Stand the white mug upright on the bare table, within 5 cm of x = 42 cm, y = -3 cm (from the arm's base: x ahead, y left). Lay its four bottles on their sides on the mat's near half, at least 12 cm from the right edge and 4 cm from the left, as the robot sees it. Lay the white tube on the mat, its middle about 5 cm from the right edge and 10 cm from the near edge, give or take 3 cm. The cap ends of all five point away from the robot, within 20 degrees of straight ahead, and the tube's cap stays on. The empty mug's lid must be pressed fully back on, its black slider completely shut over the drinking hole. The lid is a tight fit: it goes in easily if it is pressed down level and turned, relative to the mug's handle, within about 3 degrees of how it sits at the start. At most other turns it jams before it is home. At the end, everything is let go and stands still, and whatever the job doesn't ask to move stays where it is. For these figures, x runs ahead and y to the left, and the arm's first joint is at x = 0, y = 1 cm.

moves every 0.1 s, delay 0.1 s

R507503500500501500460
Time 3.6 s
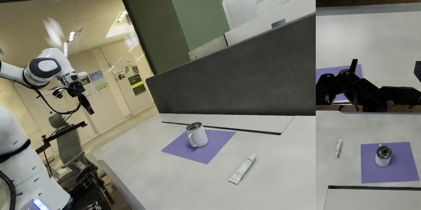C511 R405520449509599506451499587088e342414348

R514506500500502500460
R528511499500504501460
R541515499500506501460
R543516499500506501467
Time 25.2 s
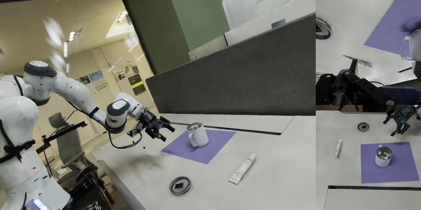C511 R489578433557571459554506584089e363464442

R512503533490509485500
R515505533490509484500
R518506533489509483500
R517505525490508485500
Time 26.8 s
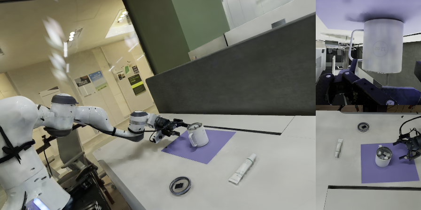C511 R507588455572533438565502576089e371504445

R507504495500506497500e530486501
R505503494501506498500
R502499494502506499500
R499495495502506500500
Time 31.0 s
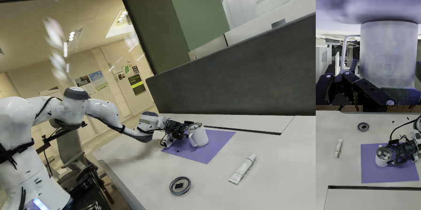C511 R520593444571528435568500574089e388502444

R506505501503501503500
R505506499503501503500e521485497
R506506498503501503500e522484496
R505506498503502503500
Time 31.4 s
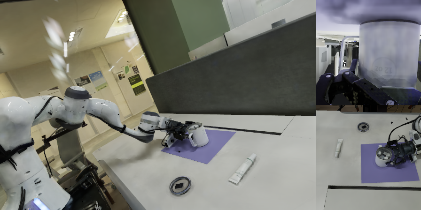C511 R521594443571527435567501574089e390501444

R505504499504502503500
R503503501503502503500
R502503502503501503500
R501503503503501503500e514487498
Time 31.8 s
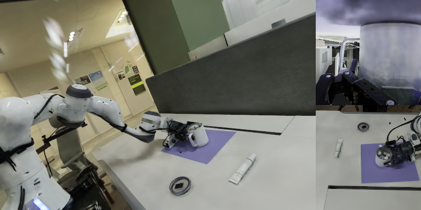C511 R522594442571528435568500574089e393500443

R500503503503501503500e513487498
R500503503503501503500
R501502503503502503500
R501501503502502502500
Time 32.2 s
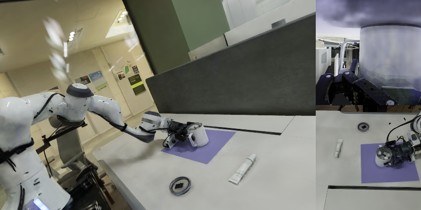C511 R522595442570529435568500574089e394499443

hold
hold
hold
hold
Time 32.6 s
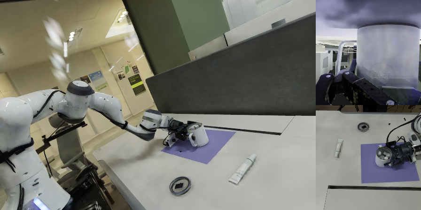C511 R523595443569532435568500573089e396497443

hold
hold
R500499498
R500500498
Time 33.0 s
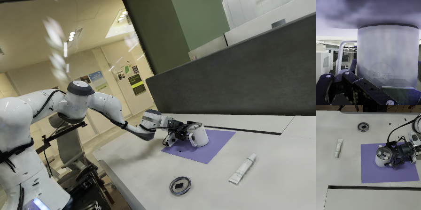C511 R522595443569532435569500573089e396497443

hold
hold
hold
hold
hold
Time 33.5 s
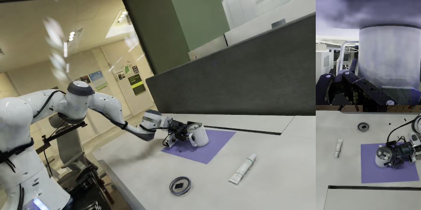C511 R522595442569531434569501572089e396497443

R501498501500499500460
R501498501500499500460
R501498501500499500460
R501498500500499500460
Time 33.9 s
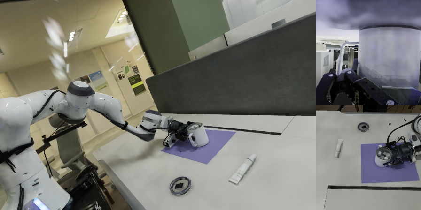C511 R522596443569531434569501573084e396498443

R501498500500499500460
R501498500500499500460
R501498500
R501498500
R501498500
hold
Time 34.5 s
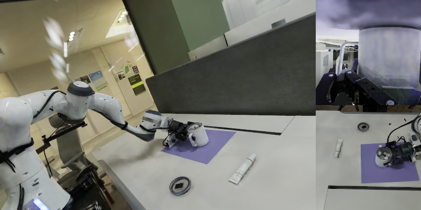C511 R522595443569531435568501573084e396498443

R499493499499500502490
R497488498497500504490
R492480497493500509490
R488472496489500513490
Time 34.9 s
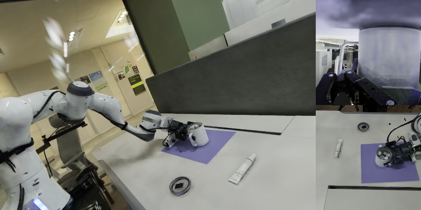C511 R522595443570531435567503574084e395496443

R486471496489501513490
R486472495490502512490
R487479494493503509490e503472500
R488486494495503506490
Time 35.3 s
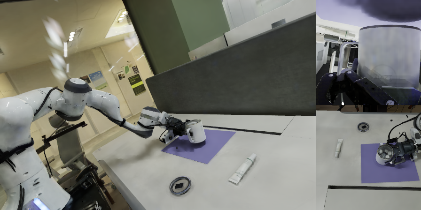C511 R521589443568531434565515574084e394492444

R489491494497504505490
R491493495497504504490
R493493496497504504490
R494493497498503503490
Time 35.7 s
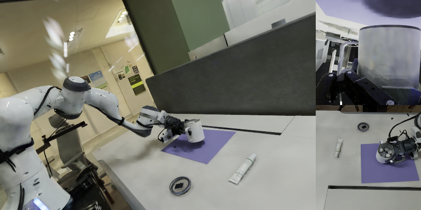C511 R519588442567531433565518574084e394490444

R496494498499503503490
R498495499500502502490
R499497498
hold
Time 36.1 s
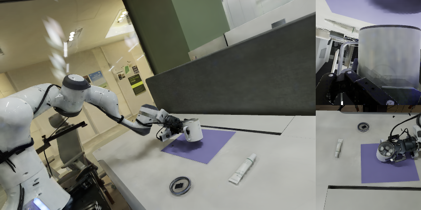C511 R518586442565532431567520572084e395488444

R500502499
R499503499
R500502500
hold
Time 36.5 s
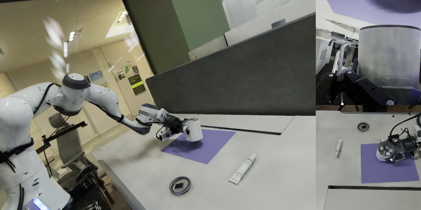C511 R518587441564533431567521572084e396487443

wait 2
R498498500497500501490
R495496500495500503490
R487493500491501507490
R479491501488501511490
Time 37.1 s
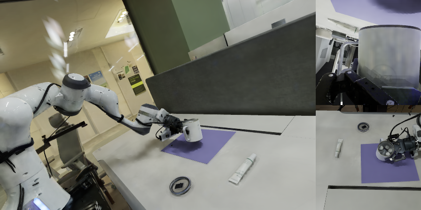C511 R517586440563531429566525570084e395487443

R470490503486503516490
R464491505485504520490
R460494506487504522490
R458499506489504524490
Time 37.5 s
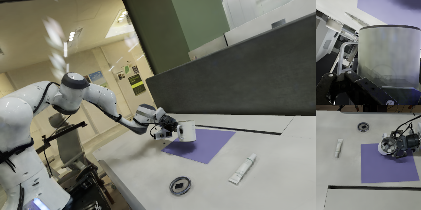C511 R508583440557528423562547563084e394484444

R457505506491504526490
R456510505493504527490
R456512504495504528490
R457512504497505528490
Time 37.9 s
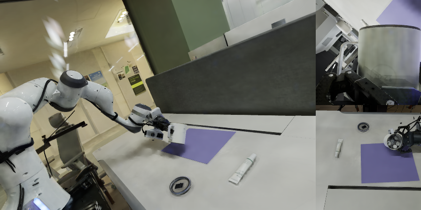C511 R495585442548532419549568555084e393480444

R458511504498505529490
R459509504499505529490
R461509504501505529490
R463509505502504529490
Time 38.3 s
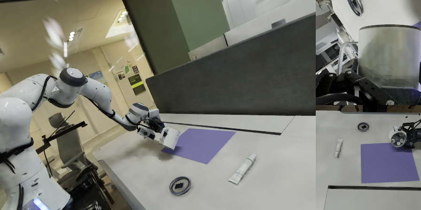C511 R483588443537540416529581551084e395477443

R466509504504504529490
R468509504505503529490
R472509503506502529490
R474509502507502529490
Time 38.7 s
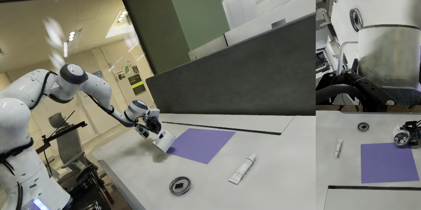C511 R475590446524550417506585553084e399472441

R477509501508502529490
R479508500508502529490
R483507500507503529490
R486507501506503529490
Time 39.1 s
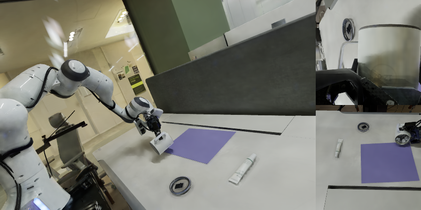C511 R471592446510559420482580557084e405470438

R491506503502504528490
R496506506498504528490
R500507508495504527490
R503512510494503526490
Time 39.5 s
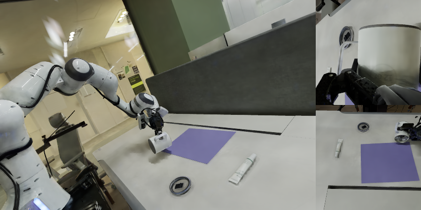C511 R470589445493557418462574555084e412474435

R503516510495503521490
R502518510496503516490
R498518508498503510490
R494517507500502506490
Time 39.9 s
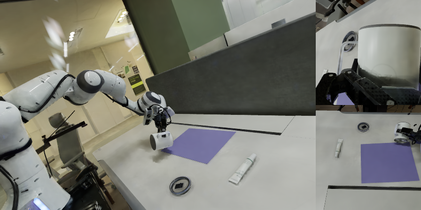C511 R472590446483549415450570550084e417488433

R488514504502502504490
R483509502502502503490
R478507498502503503490
R473506495503503503490
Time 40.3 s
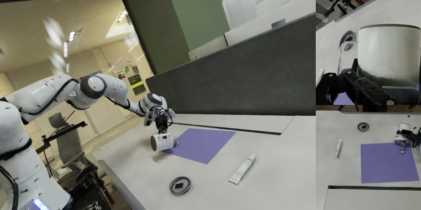C511 R470591446482549414448569550084e417491433

R473505493506504503490
R474505492509505504490
R483503490511504505490
R492503487514503507490
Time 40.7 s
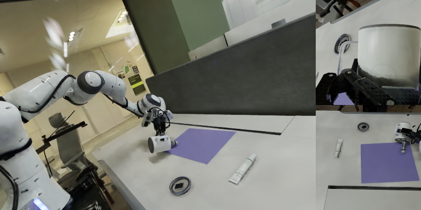C511 R467592445481552417446565553084e417484433

R506504482516501510490
R515505479517499512490
R512505482513500510490
R511506485512499509490
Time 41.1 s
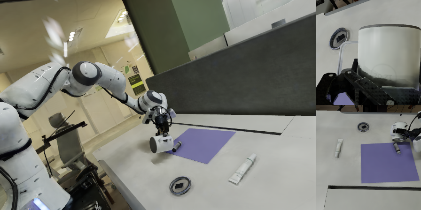C511 R473591440477560423439553559084e420476430

R510508489511498509490
R509509492511498509490
R508508494509499507490
R507508495510500507490
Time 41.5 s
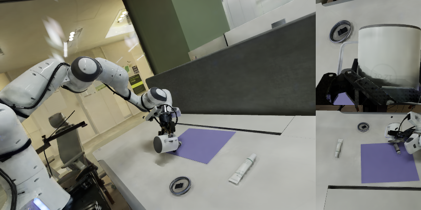C511 R477592436474563427433543561084e424473426

R506508497510501508490
R505508498510502508490
R505508500510503508490
R503508503509503506490
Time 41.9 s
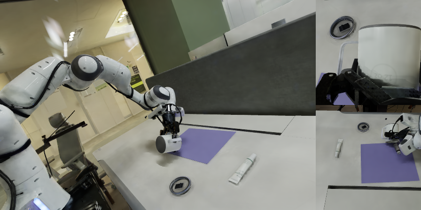C511 R480592433470565430429534562084e427473423

R501509506511507509490
R499509508514510513490
R497508509516513516490
R497508509517515518490
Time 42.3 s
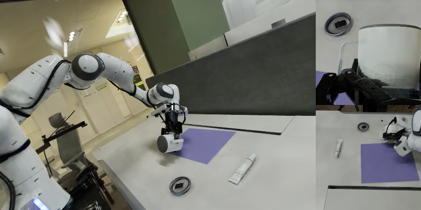C511 R481591434460568438429520568084e432474419

R497509509517515518490
R497510511517515517490
R496511512515513514490
R496512512512511511490
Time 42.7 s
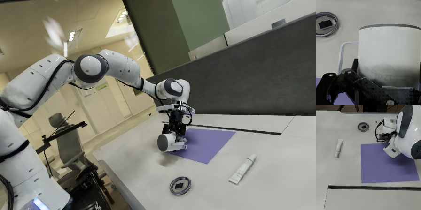C511 R481590434443568454437499577084e437476412

R496512512508508507490
R495512512505506505490
R495512511504504503490
R495512511503504502490
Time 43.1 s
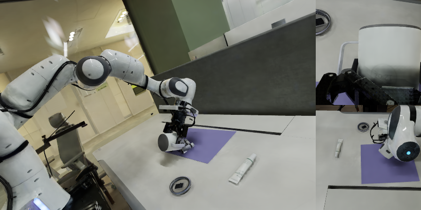C511 R481590434438567460440492579084e440479409

R495512509502504502490
R496512508502504502490
R497511505501504501490
R499508503
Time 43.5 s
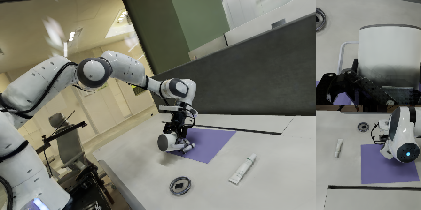C511 R480592436436567462441489580084e440481409

R500504501
hold
R501498500
R500497500
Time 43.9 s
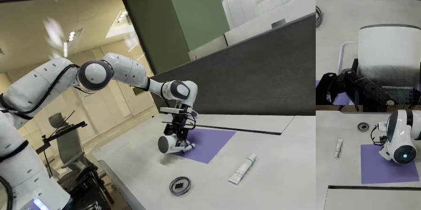C511 R480594437435567464442488581084e440483409

R499498499
R499498499
R499498499
R499498499
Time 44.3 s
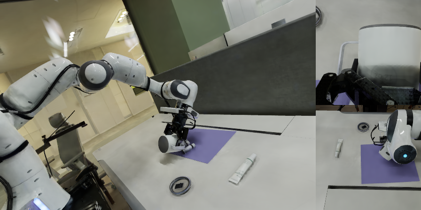C511 R480594437435567464443489581084e440483409

R499498499
R499499499
hold
R497498498500499501490
R495498496500500502490
R490498493500501504490
R486498490500501506490
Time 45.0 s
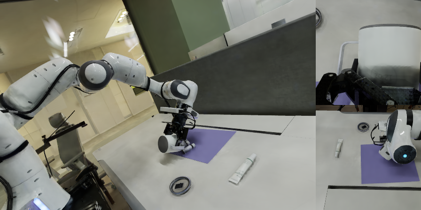C511 R479593436435566463443489582084e440483409

R482498487500502508490
R480498485500502509490
R482498485498500506490
R485497486497498503490
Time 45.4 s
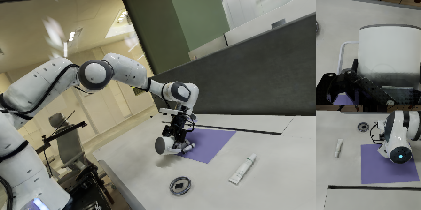C511 R475593433429561463446488583084e440482409

R489495489493493498490
R493493490488488494490
R496492490485484490490
R497493492483482488490
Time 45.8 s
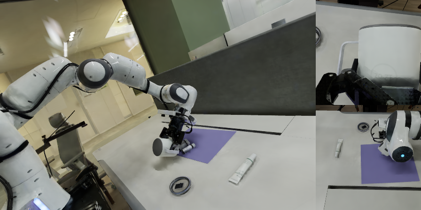C511 R472592430433558454441496580084e438481412

R499495491482482487490
R501497490483482487490
R503499489483482486490
R504501489484482486490
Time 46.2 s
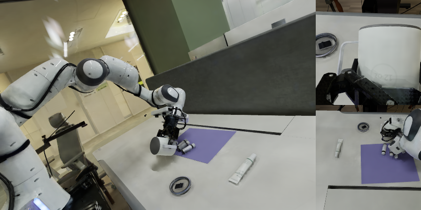C511 R471590429449554433429518568084e432479420

R505502490484481486490
R505502491485481487490
R506502492485481487490
R507503492485481487490
